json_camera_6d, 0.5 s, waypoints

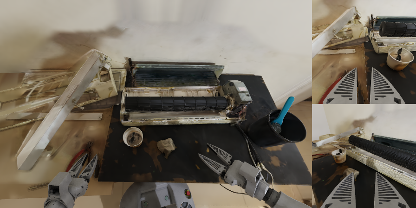R 239 228 620, -64 -38 67, 73 -59 36, 58. L -312 255 612, 4 -41 91, 100 7 -2, 39. Base. Camera 798, 4 -49 -87
{"right": {"position": [0.239, 0.228, 0.620], "rotation": [-0.259, -0.716, -0.648, 0.726, -0.587, 0.358], "gripper": 0.058}, "left": {"position": [-0.312, 0.255, 0.612], "rotation": [0.058, -0.910, -0.410, 0.997, 0.071, -0.017], "gripper": 0.039}, "base": [0.000, 0.000, 0.000]}

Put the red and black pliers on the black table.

{"right": {"position": [0.239, 0.228, 0.620], "rotation": [-0.261, -0.716, -0.648, 0.726, -0.587, 0.357], "gripper": 0.060}, "left": {"position": [-0.383, 0.330, 0.662], "rotation": [-0.022, -0.961, -0.276, 0.997, -0.041, 0.063], "gripper": 0.040}, "base": [0.000, 0.000, 0.000]}
